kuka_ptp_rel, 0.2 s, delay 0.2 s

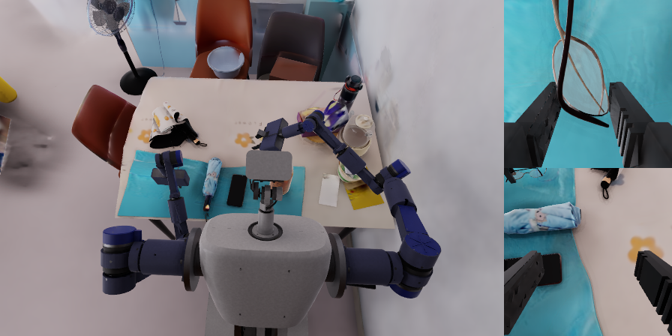R joints 9 80 37 -77 71 67 -28, 558 36 244, 17 70 -70, 97 -23 0, 55. L joints 18 112 -98 -98 27 122 14, 412 415 58, 7 0 -100, -2 -100 0, 27. Camera -138 28 1286, 48 2 -88, 4 -100 0

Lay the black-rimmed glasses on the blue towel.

R: GRIP(55.0)
L: PTP_REL {A1 0.52, A2 -0.08, A3 -0.32, A4 0.62, A5 -0.24, A6 -1.13, A7 -0.05}
L: GRIP(23.4)
